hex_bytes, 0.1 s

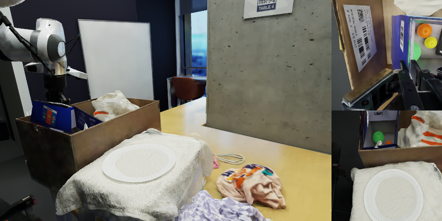R -438 216 760, -17 98 12, 80 20 -56, 12. Camera 481, -1 27 96, 100 4 0

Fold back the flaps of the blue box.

8117E96EF7E57F67F0FFE
